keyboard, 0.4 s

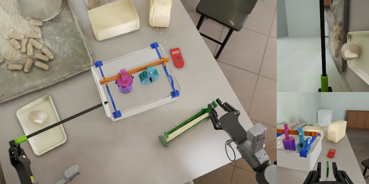R 244 839 247, -53 7 85, 85 0 53, 25. L -381 855 125, -44 0 90, 2 100 1, 15. Camera 968, 0 94 33, 100 0 0

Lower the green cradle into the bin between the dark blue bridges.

R> d1 x2 L> x15
